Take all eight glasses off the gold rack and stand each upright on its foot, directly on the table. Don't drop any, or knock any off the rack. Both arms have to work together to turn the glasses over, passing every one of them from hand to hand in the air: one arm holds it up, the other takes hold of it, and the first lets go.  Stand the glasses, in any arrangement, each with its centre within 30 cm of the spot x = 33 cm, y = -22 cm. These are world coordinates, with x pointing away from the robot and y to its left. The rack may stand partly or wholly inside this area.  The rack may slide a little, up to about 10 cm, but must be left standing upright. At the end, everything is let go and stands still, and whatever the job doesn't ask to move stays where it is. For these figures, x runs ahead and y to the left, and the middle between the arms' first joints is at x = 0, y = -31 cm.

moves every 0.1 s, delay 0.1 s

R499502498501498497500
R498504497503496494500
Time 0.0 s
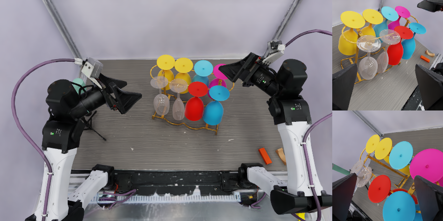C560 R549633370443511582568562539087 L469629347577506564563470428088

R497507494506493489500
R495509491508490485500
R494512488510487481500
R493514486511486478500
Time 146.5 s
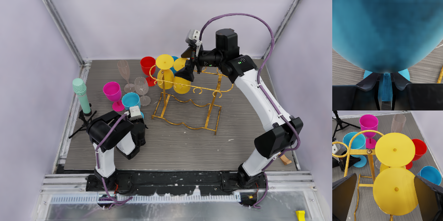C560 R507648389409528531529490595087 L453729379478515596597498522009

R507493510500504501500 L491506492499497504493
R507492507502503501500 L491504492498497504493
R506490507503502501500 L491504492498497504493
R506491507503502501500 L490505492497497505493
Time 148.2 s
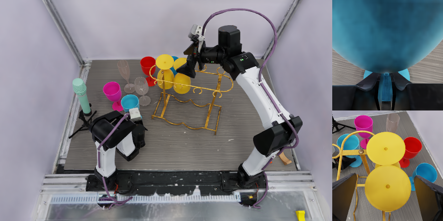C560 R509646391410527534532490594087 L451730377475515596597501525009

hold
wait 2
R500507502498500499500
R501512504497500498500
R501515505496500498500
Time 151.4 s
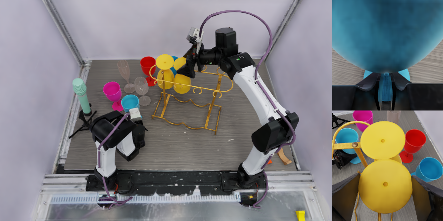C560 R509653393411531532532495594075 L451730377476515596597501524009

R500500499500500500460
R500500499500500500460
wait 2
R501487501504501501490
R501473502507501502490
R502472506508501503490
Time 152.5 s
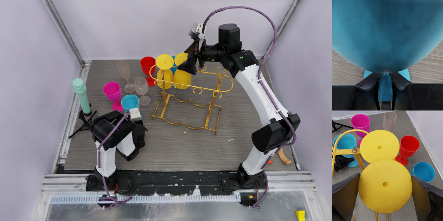C560 R510646395410527535534490594075 L451730377476515596597501524009

R501496514503502501490
R501498515
R501499515502502500490
R500498514
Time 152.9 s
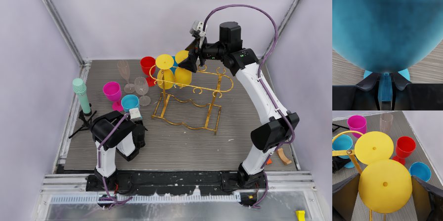C560 R511647397411527536535490593075 L451730377476515596597501524009

R500496512
R500495509
R500494507
R500493507
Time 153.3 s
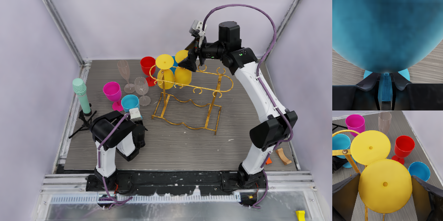C560 R511647398411527536535490593075 L451730377476515596597501524009

R500493507
R500495506
R501498505
R501500504
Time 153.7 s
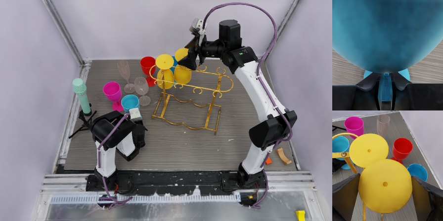C560 R511646399411526537535489593075 L451730377476515596597501524009

R501500503
R500499502
hold
hold
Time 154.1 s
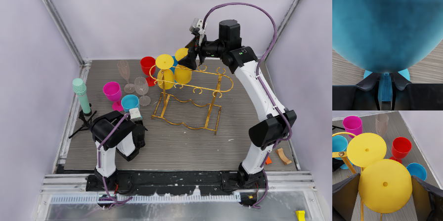C560 R511646400411527537536489593075 L451730377476515596597501524009

hold
hold
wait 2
R500498503 L500500500500500500538
R501496506501500501490 L500500500500500500538
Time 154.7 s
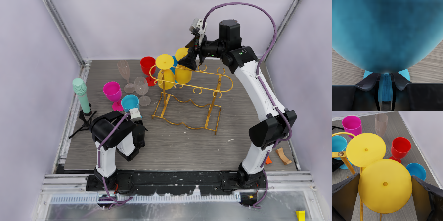C560 R511646400411526538536489593075 L451730377476515596597501524013

R503495512502501501490 L500498498500500500532
R505497517502502501490 L500496497
R505495517504501501490 L502492491
R505492515506500500490 L504486485
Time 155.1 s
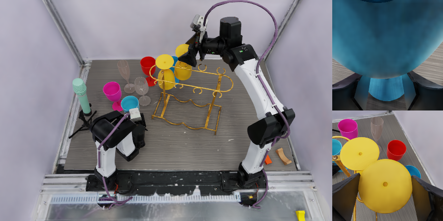C560 R512644405412524540538486592075 L451730376476515596597502524045

R504488509510498499490 L506482475
R504483504514496499490 L506482467
R503481498517495498490 L504487462497497501500
R502478494519493497490 L501491460495496502500
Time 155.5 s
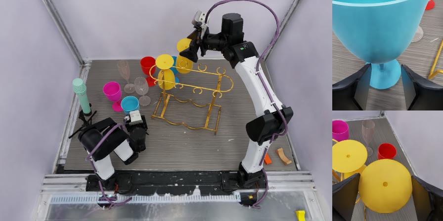C560 R513641408412521542537476590075 L456722368480513597598498520045

R502473488522492497490 L496498461492500501500
R502469482524491497490 L491506461490505501500
R502464474527491497490 L487514467485510499500
R503461467529490497490 L490518473482514498500
